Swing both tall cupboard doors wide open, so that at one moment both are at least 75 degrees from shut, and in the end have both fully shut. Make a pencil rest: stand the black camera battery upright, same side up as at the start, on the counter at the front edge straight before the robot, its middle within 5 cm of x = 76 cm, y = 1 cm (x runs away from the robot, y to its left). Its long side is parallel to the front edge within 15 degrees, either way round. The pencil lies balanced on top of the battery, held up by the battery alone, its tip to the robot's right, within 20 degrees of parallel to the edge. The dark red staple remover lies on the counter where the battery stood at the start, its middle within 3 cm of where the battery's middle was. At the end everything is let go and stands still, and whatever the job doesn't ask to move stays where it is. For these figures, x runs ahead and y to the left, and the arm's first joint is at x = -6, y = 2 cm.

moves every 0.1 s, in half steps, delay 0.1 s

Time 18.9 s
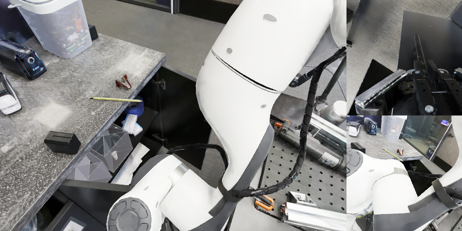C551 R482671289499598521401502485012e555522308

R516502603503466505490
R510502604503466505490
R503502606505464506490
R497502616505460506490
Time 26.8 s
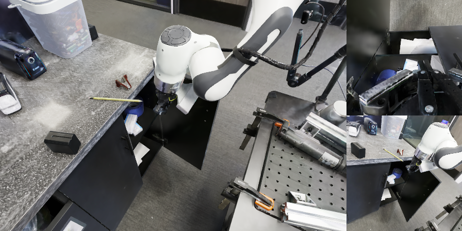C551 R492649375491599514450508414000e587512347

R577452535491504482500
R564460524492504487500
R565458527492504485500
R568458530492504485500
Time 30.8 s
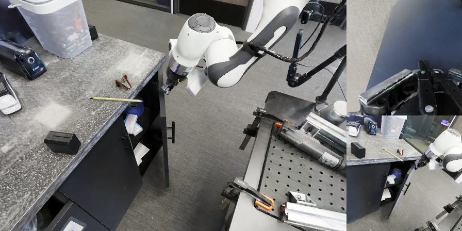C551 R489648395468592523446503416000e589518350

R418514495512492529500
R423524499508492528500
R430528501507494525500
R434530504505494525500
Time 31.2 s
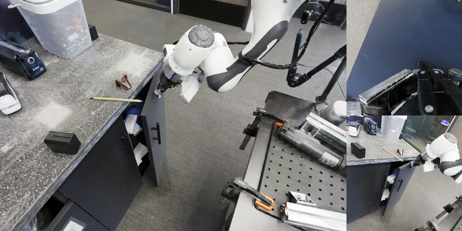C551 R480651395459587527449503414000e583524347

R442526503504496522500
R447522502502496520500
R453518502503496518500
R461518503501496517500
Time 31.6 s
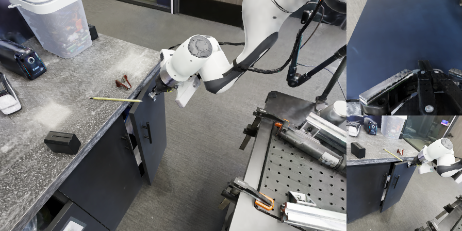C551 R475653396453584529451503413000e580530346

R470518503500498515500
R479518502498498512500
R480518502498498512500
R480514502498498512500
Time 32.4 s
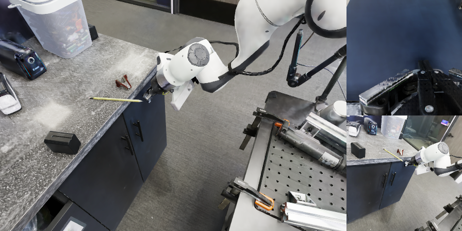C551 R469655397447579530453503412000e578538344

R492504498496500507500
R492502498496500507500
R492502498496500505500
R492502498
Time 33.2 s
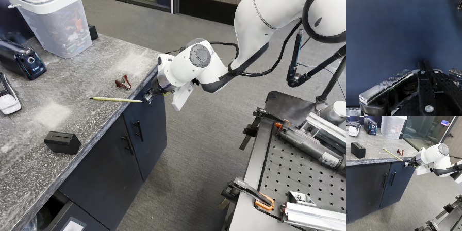C551 R469656397446579529454501411000e578540344

R494498500
R494498500
R515486492495502494500
R536472486492502487500
R571450474487502475500
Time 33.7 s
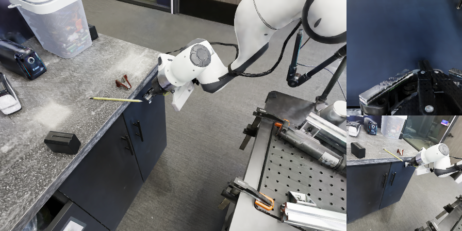C551 R469656396446579528453499412000e579537345

R606426464482500463500
R624396453478498456500
R614414443481492461500
R615406427481488461500
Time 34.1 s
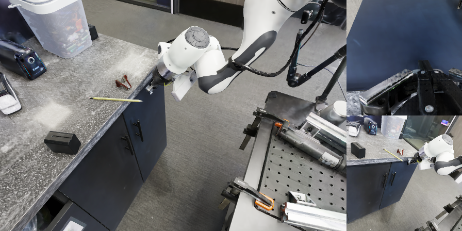C551 R476645399456586525449499414000e586525349

R602398421481486461540
R592380422481488461540
R580360426482486463540
R571396434487486469540
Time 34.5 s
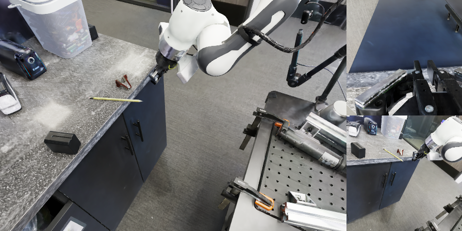C551 R482626396468593517449498414026e595509351

R570396436489486469540
R567414439488486471539
R562416442487486473530
R558440447490486478521
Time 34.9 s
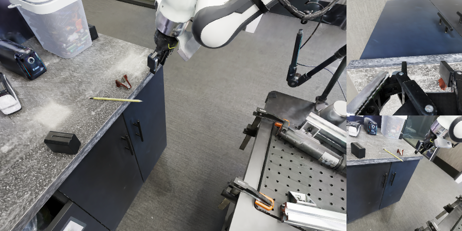C551 R485614394475596513450499414058e600500349

R553468452493486483512
R550492453496488486500
R548504452496488486500
R546504454495488488500
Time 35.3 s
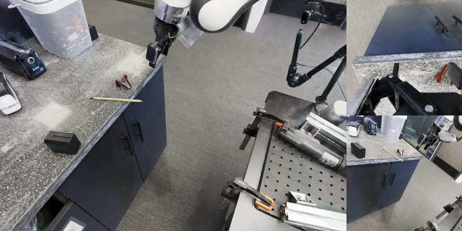C551 R486610393477597512450499413070e602496348

R543500457495488488500
R540498460497490489500
R532502464497492491500
R523506467498494493500
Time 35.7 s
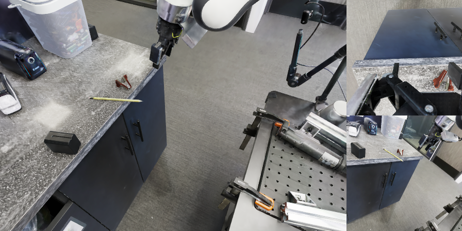C551 R490608391480597510453500412070e603495347

R512510476
R504510487
R499508497
R495504503
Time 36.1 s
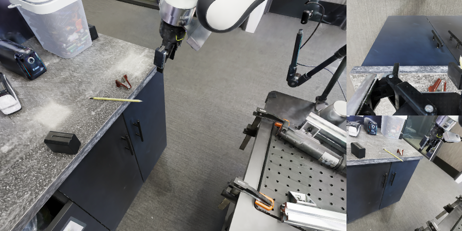C551 R492609387482598509455500411070e604492346

R494502506
R494502506
R492502504
R492502504
R492502504
R492502504
R492502504
R492502504
R493502502
R490508499e491508501
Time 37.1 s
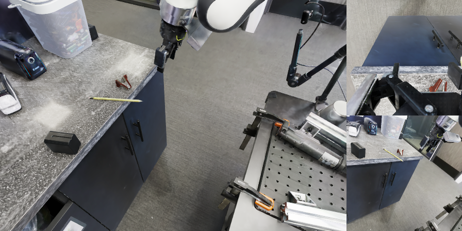C551 R492609388482598509455500411070e603493346

R480524492497504503500e474512496
R462544486497508503500e451518489
R447562483498514506500e424526476
R430572482502518507500e401530461
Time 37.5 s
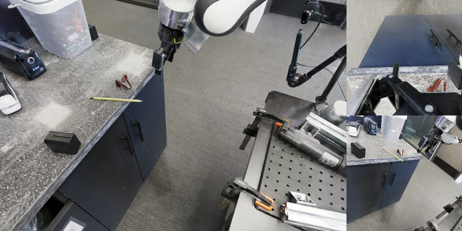C551 R489613386480598508452497412070e598494345

R418568489507522511500e387532446
R406554500512526514500e381534431
R396528511519526519500e383532419
R391500520523524522500e391528412
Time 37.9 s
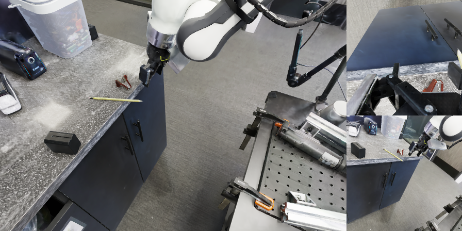C551 R476623384475596513445497417070e584498337

R390474524526522525500e404524411
R395456522526518525500e421522417
R410452520522514524500e440518431
R438464516516510517500e459516451
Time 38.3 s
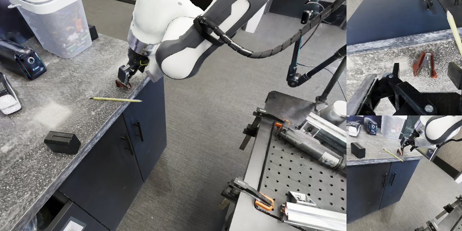C551 R458616385464589528439500421070e571501325

R467484517509508511500e477514474
R490498518505508506500
R501508517501508503500
R503510516499508502500
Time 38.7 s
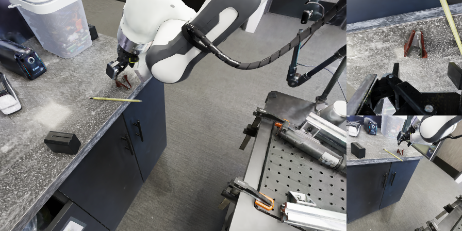C551 R455614386462587531439501421070e568502321

R503510511499506502500
R501510509499506502500
R502508507
R501506504
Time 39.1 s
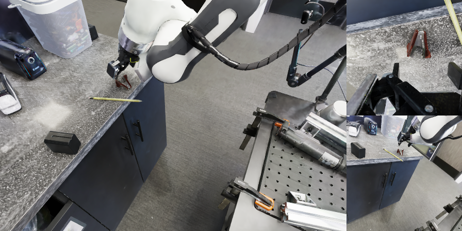C551 R456615387462587531437500422070e568502321

hold
hold
hold
hold
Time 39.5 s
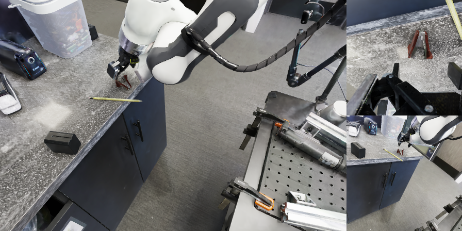C551 R455615387462587532436500423070e567503321

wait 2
R496520505500504500500
R491538508500508500500
R486552510500510500500
R485544508500508500500
R483540507500508500500
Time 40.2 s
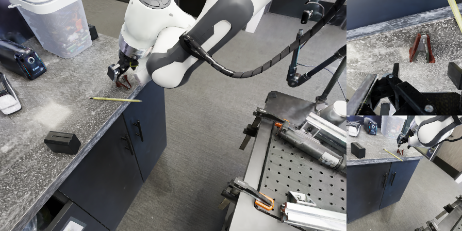C551 R455621388463587533433500426070e565507320

R484532510500508500500
R486528510500508500500
R489526509500508500500
R491524510498506499500
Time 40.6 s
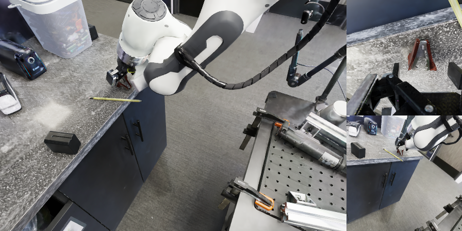C551 R453625389463586535431500427070e563512320

R493524508498506499500
R493522508499506497500
R495522509499506497500
R498518508499506497500
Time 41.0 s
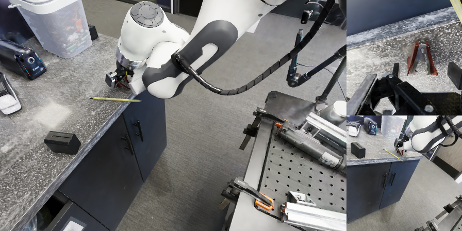C551 R452627389463586535430500429070e562515320

R500512506
R503508505
R503504505
R503504503
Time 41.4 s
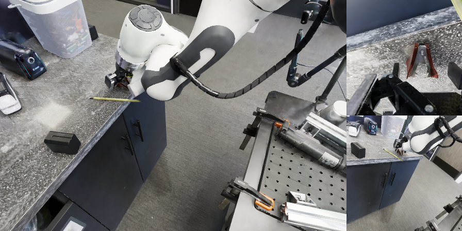C551 R451628389464586536429499429070e561516319

R505504504
R503504503
R503504503
hold
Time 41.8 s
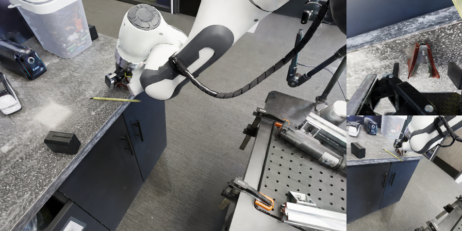C551 R452629390465587535428500430070e561517319

hold
hold
hold
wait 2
R500500500500500500460
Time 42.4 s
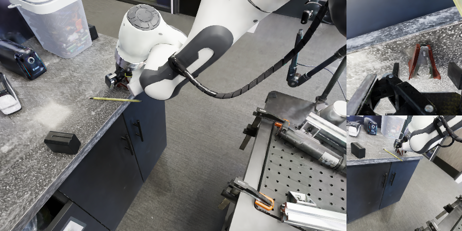C551 R452629390465587536428500430068e561517319

R500500500500500500460
R500500500500500500460
R501500498500500500460
R501500498500500500460
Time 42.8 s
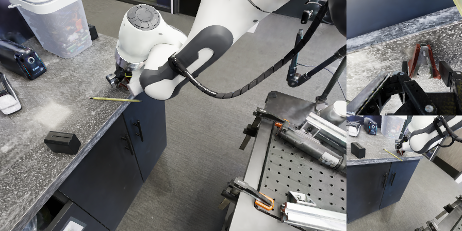C551 R452629390465587536428500430037e561517319

R503502499500500500463
R503502499500500500470
R503502499500500500470
R503502499500500500470
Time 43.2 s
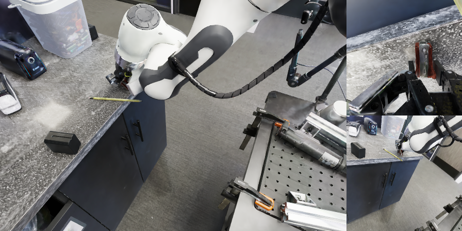C551 R451628390465587536428500430029e561516319

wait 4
R501474496
R501444496500498500490
R489436469500484500490
R476432442500470500490
R480446435499468497490
R476462421499462497490
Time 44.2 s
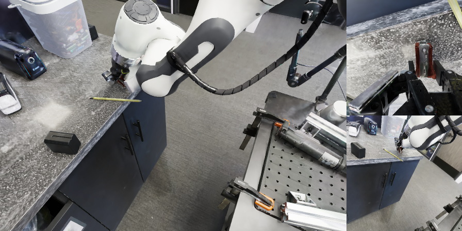C551 R447622384461586533435500424029e562514319

R476474417499456497490
R480480429499460497490
R476480428500456500490
R471478424502454501490
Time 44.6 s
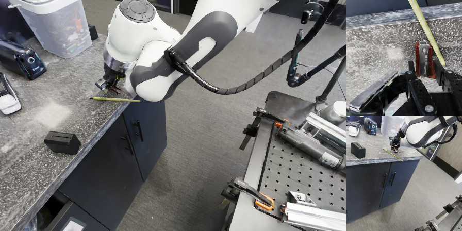C551 R443623373458587524450499413029e563512320

R474476435501458503490
R470478430503456503490
R464480426503452503490
R467482437503460503490
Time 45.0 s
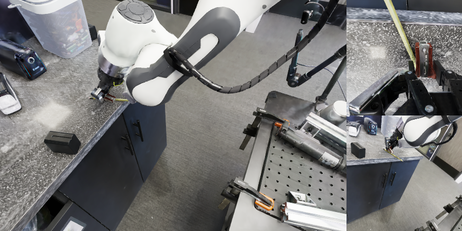C551 R439623362454588515468499405029e564513322

R464484434503458503490
R464486441503460503490
R463484442503460503490
R469482465503470503490
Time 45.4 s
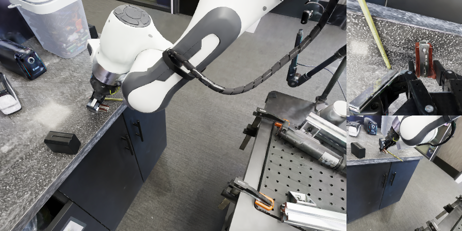C551 R436624353452588507483498401029e564514324

R471490480503476503490
R473498492505482504490
R473502494505484506490
R474502496505486506490
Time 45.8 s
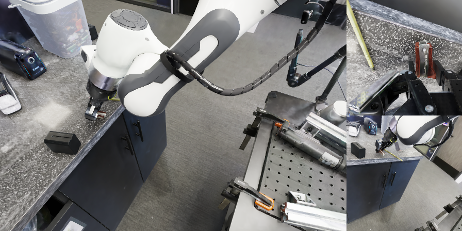C551 R435626348452588503491498400029e564516325

R473496498505488506490
R476494503505490506490
R477492507505492506490
R479496508503492505490
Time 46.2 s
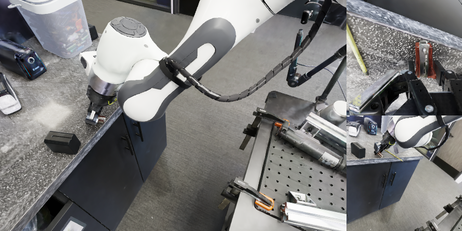C551 R434628347452588502493499400029e564519325

R481502507503492505490
R486500506503494503490
R487500507503494503490
R490500505503494503490
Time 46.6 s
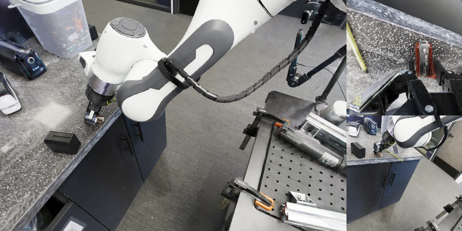C551 R433628348451587502494498400029e564520325

R490500505503494503490
R490500505503494503490
R490500505503494503490
R492500506
R494500505
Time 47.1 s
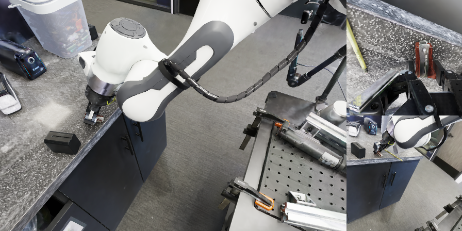C551 R432628348450587502496500400029e564521326

R497500503
hold
hold
hold
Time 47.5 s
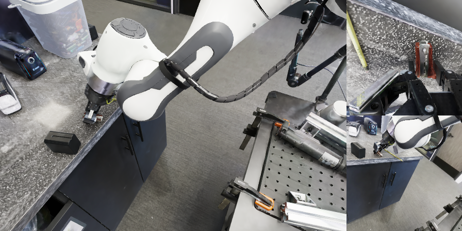C551 R431629348450586501497500400029e564522326

hold
R501500498501500498539
R501500498501500498539
R501500498501500498538
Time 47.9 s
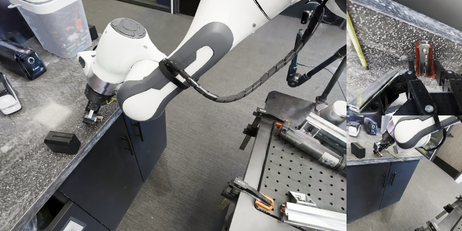C551 R432629348450587501497500400042e564523326

R498496499500500500530
R496492501502500501521
R493486502501500503512
R493484502
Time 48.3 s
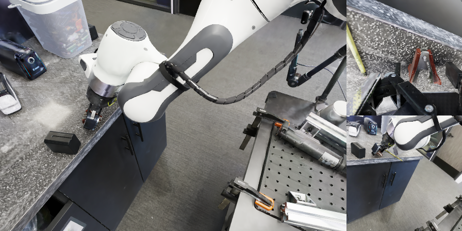C551 R432630348451587501497499400068e564523326

R496488501
R498490499
R501494498
R503494499
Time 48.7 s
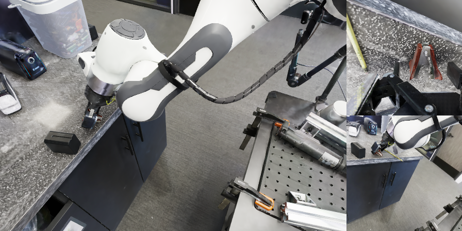C551 R431629348450587501497500400068e564523326

R503496499
R503496499
R503496499
R504474499
R504452499
R505424491499502497500
R508404480497502495500
